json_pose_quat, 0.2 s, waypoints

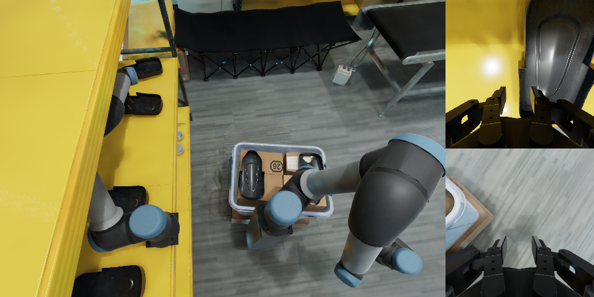R -167 -645 -28, 15 -21 -97, -82 -57 0, 34. L 649 432 113, -4 -26 -97, 99 -12 -1, 34. Camera -180 -26 1044, 48 -2 -88, -9 -100 -2
{"right": {"position": [-0.167, -0.645, -0.028], "rotation": [0.059, 0.880, -0.457, 0.116], "gripper": 0.034}, "left": {"position": [0.649, 0.432, 0.113], "rotation": [0.085, 0.743, 0.656, -0.100], "gripper": 0.034}}

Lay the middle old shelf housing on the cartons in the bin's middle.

{"right": {"position": [-0.167, -0.645, -0.029]}, "left": {"position": [0.654, 0.424, 0.114], "rotation": [0.086, 0.744, 0.655, -0.099]}}
